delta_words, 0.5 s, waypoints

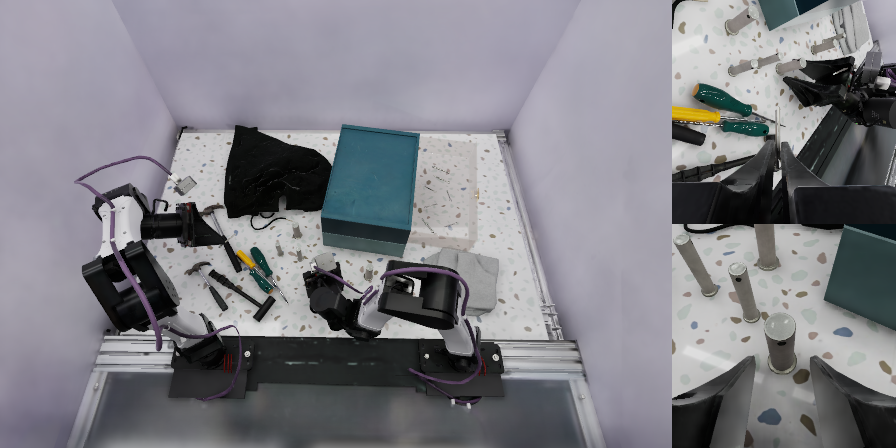R -62 948 405, -34 23 91, 94 0 35, 45. L -291 798 425, 83 46 31, 55 -71 -44, 3. Camera 979, -1 87 50, 100 1 0

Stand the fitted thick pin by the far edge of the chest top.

R left 6 down 5 away 13 tipaway 0 close 11 L right 36 up 24 away 12 tipaway 16 cw 10 tipleft 8 close 3
